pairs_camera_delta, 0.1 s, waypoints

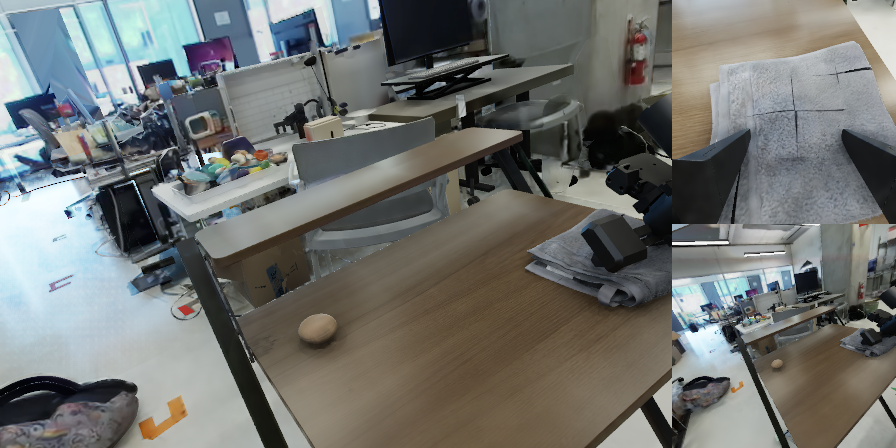R 392 35 577, -2 47 88, 94 -30 18, 84. Camera 372, -21 -89 -40

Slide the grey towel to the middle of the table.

position x=-11 y=+3 z=+0 rotation rx=-0.6 ry=+0.0 rz=+0.0 grip=+2
